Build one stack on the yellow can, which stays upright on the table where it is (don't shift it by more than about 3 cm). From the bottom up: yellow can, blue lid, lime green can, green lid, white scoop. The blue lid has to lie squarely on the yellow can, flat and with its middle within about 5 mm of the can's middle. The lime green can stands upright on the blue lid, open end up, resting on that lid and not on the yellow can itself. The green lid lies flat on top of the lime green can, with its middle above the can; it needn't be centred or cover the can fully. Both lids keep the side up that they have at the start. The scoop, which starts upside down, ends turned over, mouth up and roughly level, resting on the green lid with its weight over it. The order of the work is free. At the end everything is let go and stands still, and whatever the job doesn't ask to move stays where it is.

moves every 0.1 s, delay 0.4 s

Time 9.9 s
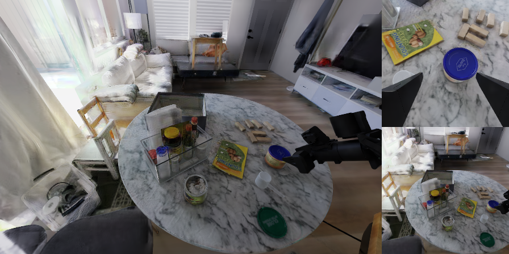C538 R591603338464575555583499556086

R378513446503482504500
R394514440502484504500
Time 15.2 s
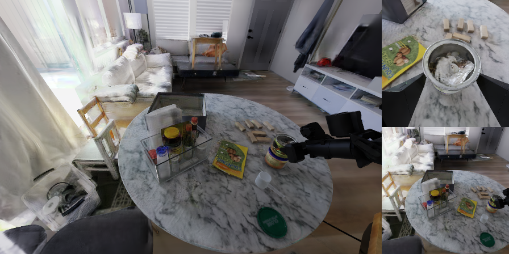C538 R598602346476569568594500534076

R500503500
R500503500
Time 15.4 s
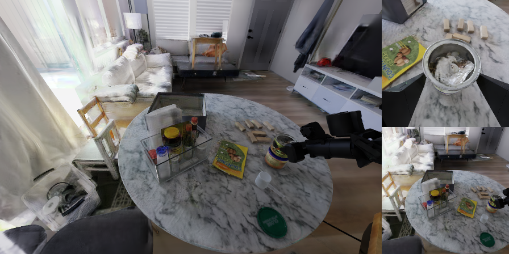C538 R598601346475568569594500534076

R500505500
R500505500
R500504500
R500504500
R500503500
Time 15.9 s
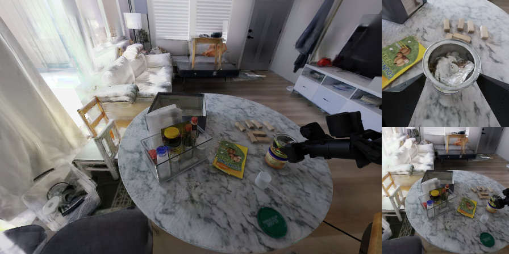C538 R598602346475568569594500534076

R500503500500500500514
R500502499500500500511
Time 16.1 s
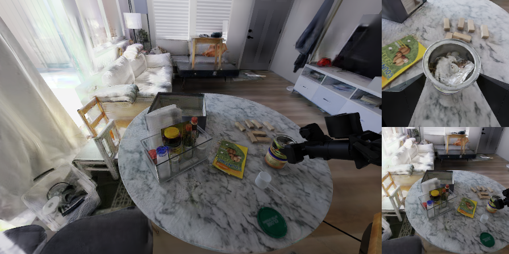C538 R598603347475568569594500534076

R501501500500500500510
hold
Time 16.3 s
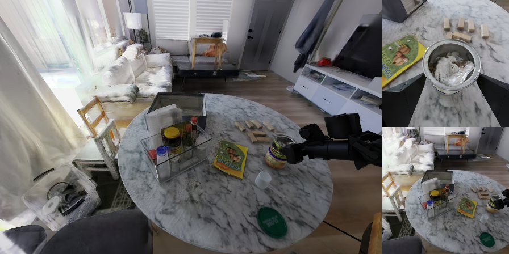C538 R598603347475568569594500534076

hold
hold
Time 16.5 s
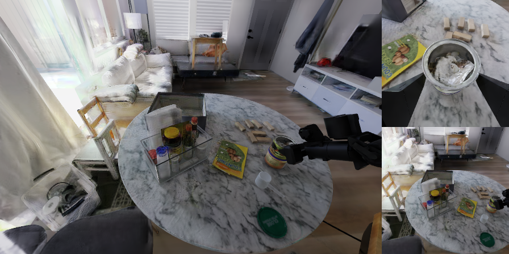C538 R598604347475568569594500534089

hold
hold
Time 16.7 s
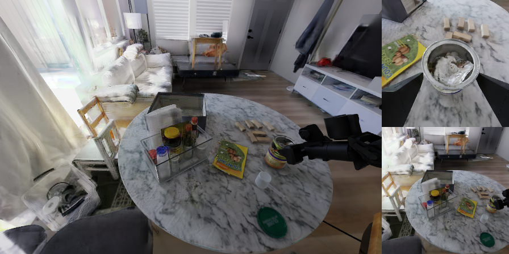C538 R598604347475568569594500534085

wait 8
R500498496
R502495493
R505489487
R507484482
R507482481500500500460
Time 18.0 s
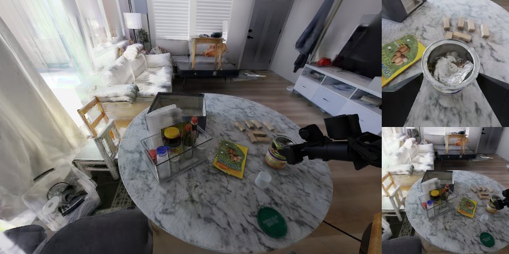C538 R598604346475568569594500534085

R506483482499500500460
R504489490500500500473
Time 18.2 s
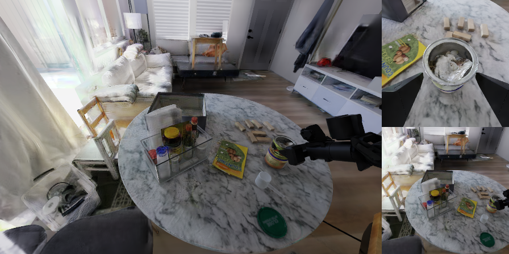C538 R599602344475568569594500534085

R501496496500500500495
R500500500500500500511
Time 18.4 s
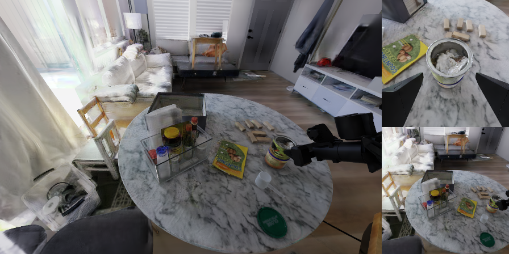C538 R600598340475568569594500534071

hold
hold
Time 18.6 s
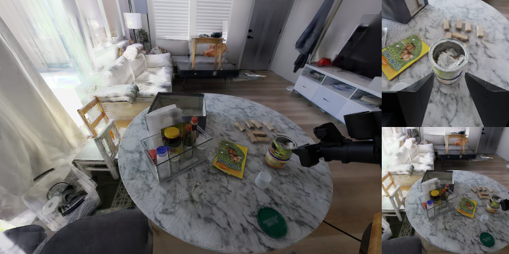C538 R601595338475568569594500534033

hold
hold
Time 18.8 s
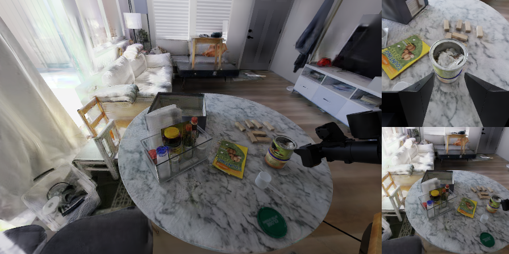C538 R601595337475568569594500534042

hold
R493504496500498500500
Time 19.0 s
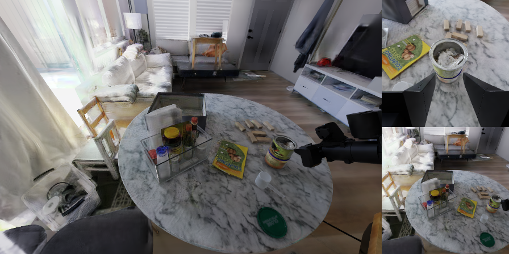C538 R601595337475568569594500534043

R474514483500493500500
R451527465499486499500
R435537445498479499500
R431543429498476499500
R436544418499475499500
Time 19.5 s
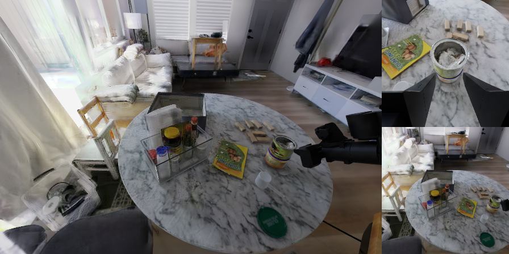C538 R599596336474568568593500536043

R448542413499475499500
R463535419499477499500
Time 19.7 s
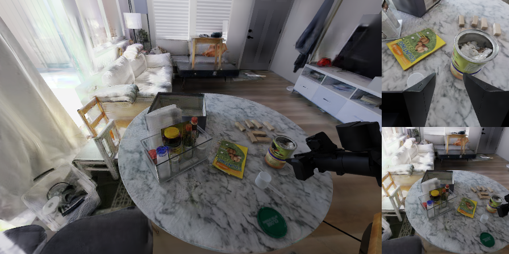C538 R588602328466569564589500546043

R478528434499482499500
R490517459500489499500
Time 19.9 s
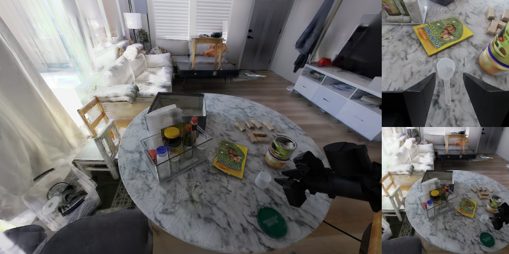C538 R571613309454570554576500565043

R497507484500496500500
R500501498
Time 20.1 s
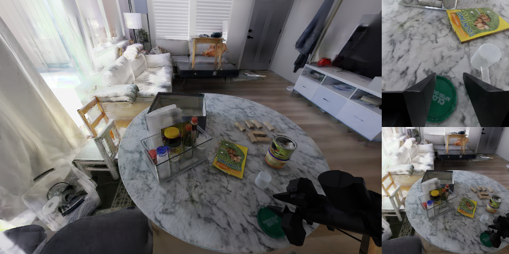C538 R563620292446571546565500576043

hold
hold
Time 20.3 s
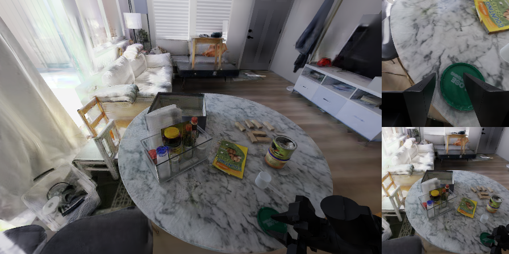C538 R560623284443571541559500581043

hold
hold
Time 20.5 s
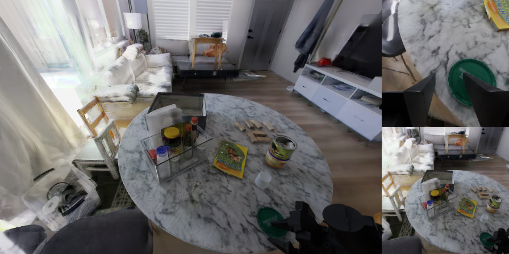C538 R560624282442571540557500582043

hold
R500502500500500500479
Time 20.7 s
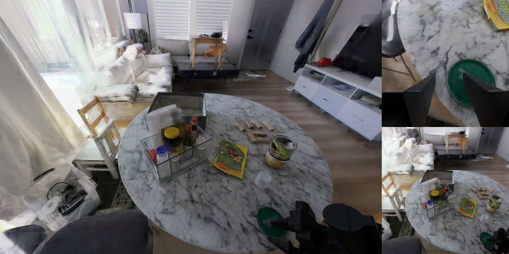C538 R560624282442571540557500582043

R500504499500500499479
R501505500500500499491
R500504500500500500510
R500505500
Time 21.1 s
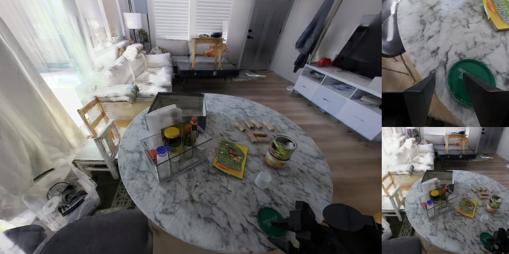C538 R560624282442571540557500582032

R500505500
R500504500
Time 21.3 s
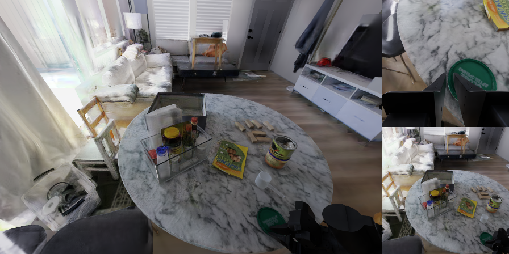C538 R560625282442571540557500582019

R501505500
R500504500
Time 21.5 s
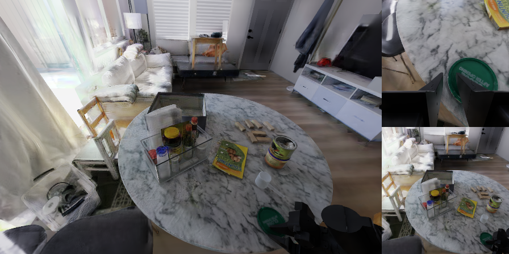C538 R560626282442571540557500582021

R500504499
R500504499
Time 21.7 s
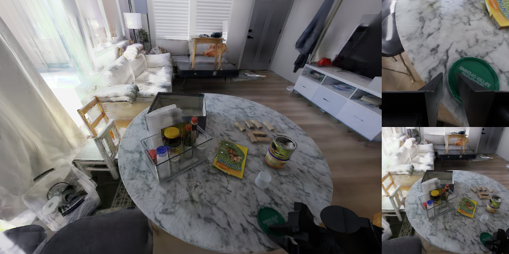C538 R560627282442571540557500582021

R501505499
R500500500
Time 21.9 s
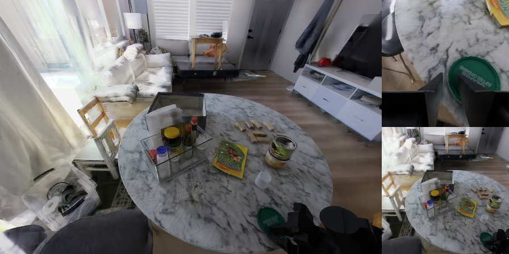C538 R560627282442571540557500582021

R500500500500500500500
hold
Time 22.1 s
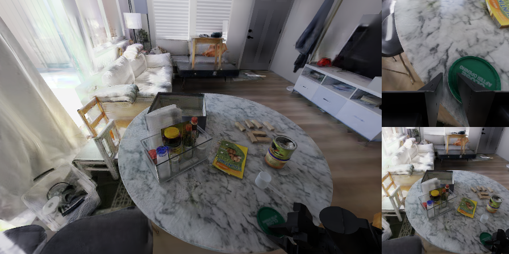C538 R560627282442570541557500582021

hold
hold
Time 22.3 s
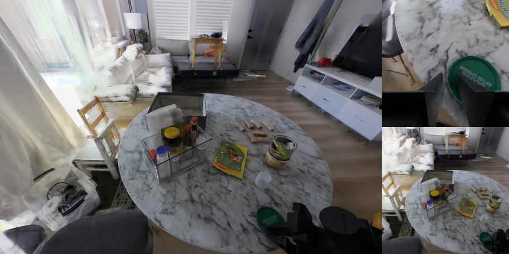C538 R559627282441570541557500582021

hold
R501501500500500500479
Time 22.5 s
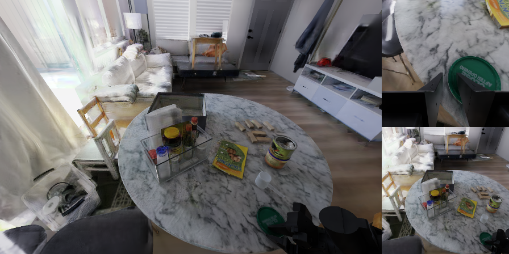C538 R559627282441570541557500582021

R500501500500500500479
R500501499500500500492
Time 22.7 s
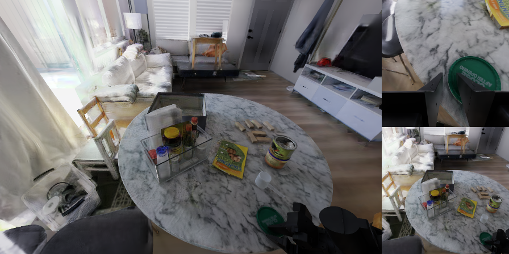C538 R559627282441570541557500582021

hold
hold
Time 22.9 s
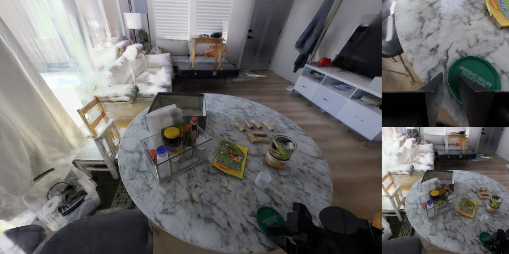C538 R559627282441570541557500582009

hold
R500495500
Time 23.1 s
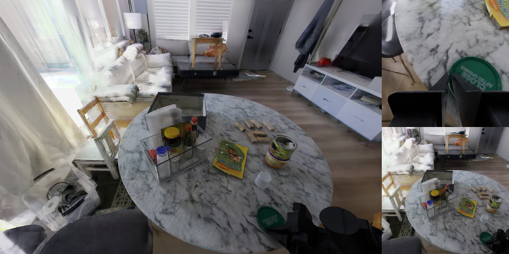C538 R559627282441570541557500582004

R500490500
R501470503
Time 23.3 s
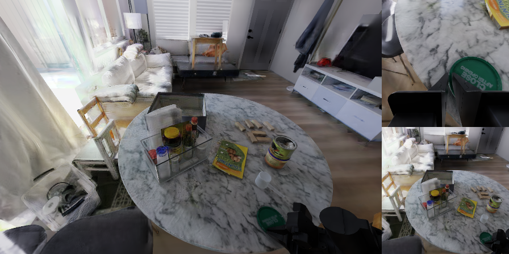C538 R559627282441570541557500582004

R501452507500502501497
R506447520501506501497
R512452530501509500497
